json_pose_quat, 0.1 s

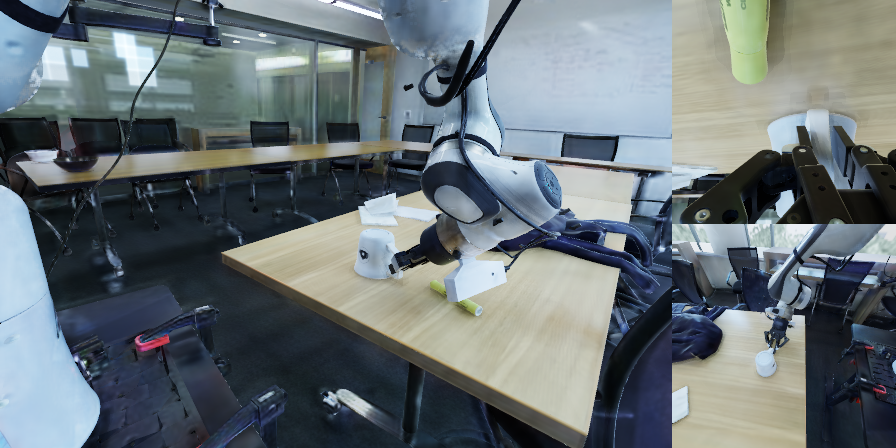R 606 64 36, 8 75 -66, -100 10 0, 24. Camera 81 -368 345, 60 74 -31, 78 -62 3
{"arm": {"position": [0.606, 0.064, 0.036], "rotation": [0.309, -0.611, 0.674, 0.278], "gripper": 0.024}}

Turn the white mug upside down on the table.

{"arm": {"position": [0.604, 0.063, 0.037], "rotation": [0.304, -0.612, 0.676, 0.276], "gripper": 0.042}}
